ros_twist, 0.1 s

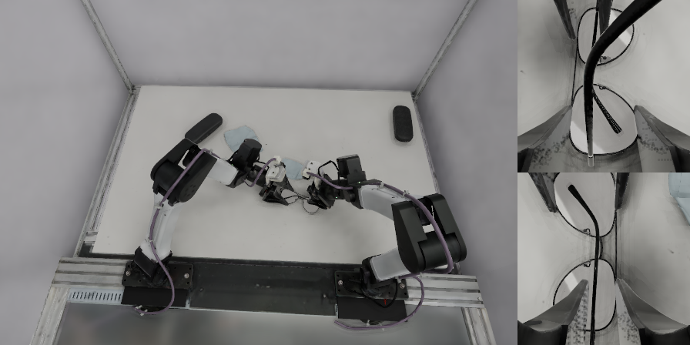R 259 -143 32, 27 70 -66, 93 -37 -1, 22. L 271 -72 18, -33 -91 -25, -94 34 0, 50. Camera -182 -12 960, 49 4 -87, 5 -100 -2

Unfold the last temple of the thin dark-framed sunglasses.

right_twist: {linear: {x: 0.000, y: 0.000, z: 0.000}, angular: {x: 0.00, y: -0.02, z: -0.01}}
right_gripper: {position: 0.020}
left_twist: {linear: {x: 0.000, y: 0.000, z: 0.000}, angular: {x: 0.00, y: 0.00, z: 0.00}}
left_gripper: {position: 0.007}
